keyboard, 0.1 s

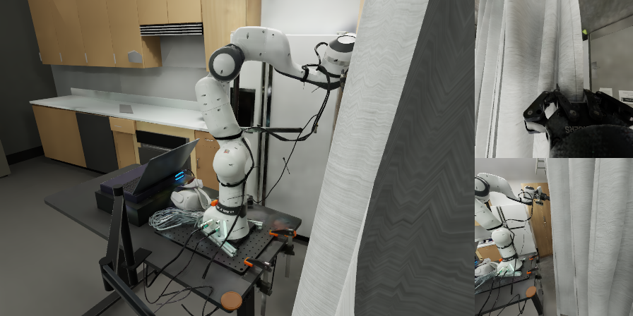R 529 144 857, 36 47 -81, 90 6 44, 46. Camera 750, 0 37 93, 100 0 0

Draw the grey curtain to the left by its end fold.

> d11 f7 w24 q1 x40
